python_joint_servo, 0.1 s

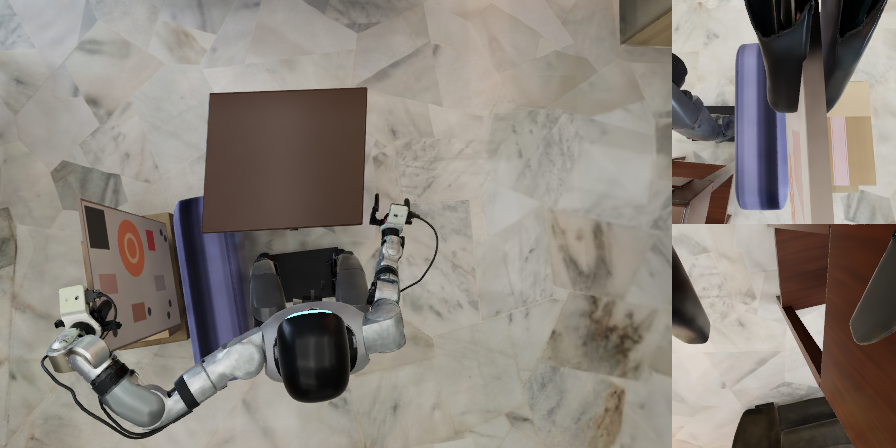R joints -14 -7 -22 69 8 -30 13, 296 -259 658, 88 -20 -44, 25 97 5, 78. L joints 85 81 88 12 -45 57 -68, 112 433 957, 40 -1 -92, -7 100 -4, 7. Camera 160 -4 2010, 6 -7 -100, -12 -99 6
right.servo_j([-0.253, -0.127, -0.389, 1.201, 0.135, -0.529, 0.222])
right.gripper.move(0.078)
left.servo_j([1.482, 1.413, 1.544, 0.202, -0.780, 0.998, -1.183])
left.gripper.move(0.007)

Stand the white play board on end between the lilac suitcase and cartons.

left.servo_j([1.480, 1.387, 1.557, 0.195, -0.762, 0.957, -1.184])
left.gripper.move(0.000)
